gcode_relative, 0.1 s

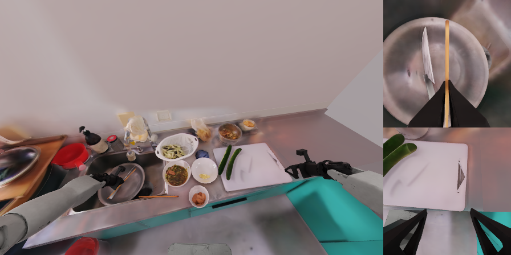R 484 -529 351, 49 12 -86, 23 -97 0, 89. L 484 566 131, 33 -17 -93, -46 -89 -1, 6. Base. Camera 153 61 998, 72 1 -69, 1 -100 0

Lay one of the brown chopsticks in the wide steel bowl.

T2 G91 G1 X1.8 Y-4.9 Z-11.3 A0.0 B0.2 C0.7 S0.0
